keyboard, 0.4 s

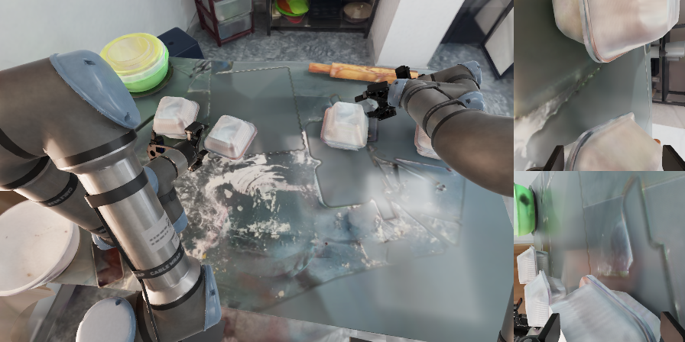R 302 706 647, -87 49 9, 49 87 -7, 88. L -211 699 540, 32 48 82, 17 -88 45, 87. Camera 781, -6 86 50, 100 6 0

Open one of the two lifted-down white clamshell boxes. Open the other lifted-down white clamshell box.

R> r16 L> r16
